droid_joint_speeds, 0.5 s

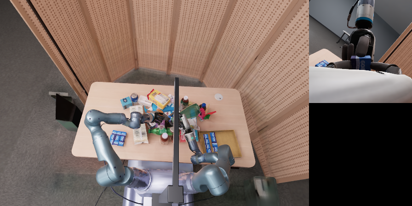R joints 36 -110 10 -70 -88 88 46, 390 -39 293, -7 98 16, 79 -4 62, 31, tips -26 95 110, -45 125 133, -46 75 91, -54 66 72, -70 68 55. L joints -70 -67 -38 -107 -62 40 23, 392 -28 293, 3 -99 -10, 61 10 -78, 33, tips -4 93 118, 12 124 139, 18 75 88, 38 80 89, 57 85 83. Camera -96 35 1308, 51 3 -86, 7 -100 1

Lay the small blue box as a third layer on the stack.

[0.00, 0.00, 0.00, -0.03, 0.01, 0.00, -0.02, 0.50, -0.003, -0.005, 0.007, -0.001, 0.010, 0.001, 0.000, 0.000, 0.000, 0.000, 0.000, 0.000, 0.000, 0.000, 0.000, 0.01, 0.00, 0.00, 0.00, 0.00, 0.00, 0.01, 0.88, 0.000, 0.000, 0.000, 0.000, 0.000, 0.000, 0.000, 0.000, 0.000, 0.000, 0.000, 0.000, 0.000, 0.000, 0.000]
